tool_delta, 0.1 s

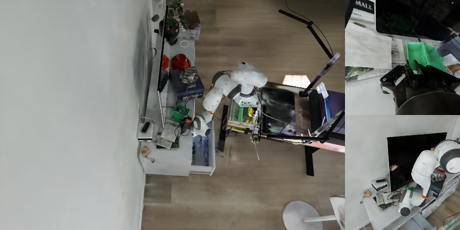R 73 1791 969, -61 53 59, 43 -40 81, 22. Camera 2320, 0 87 50, 100 0 0

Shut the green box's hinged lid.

R504493502503501503500
